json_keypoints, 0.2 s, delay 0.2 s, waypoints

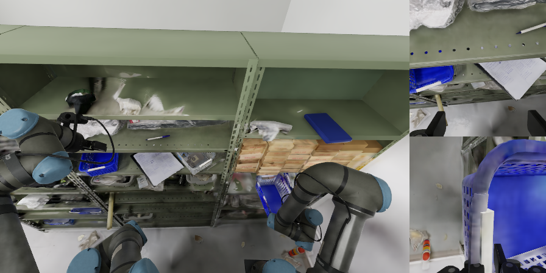R 363 -610 229, 38 3 -92, 91 14 38, 13. L 373 406 811, 49 -1 -87, -1 -100 0, 88. Camera -61 -56 1361, 70 0 -72, 4 -100 3
{"right": {"points": [317.3, -613.9, 340.0, 348.0, -612.1, 222.9, 378.0, -607.6, 235.4]}, "left": {"points": [314.5, 406.9, 915.5, 372.7, 352.2, 811.1, 373.8, 459.8, 810.7]}}

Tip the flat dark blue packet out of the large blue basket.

{"right": {"points": [464.0, -500.6, 260.5, 500.0, -498.4, 145.6, 518.3, -495.8, 153.1]}}
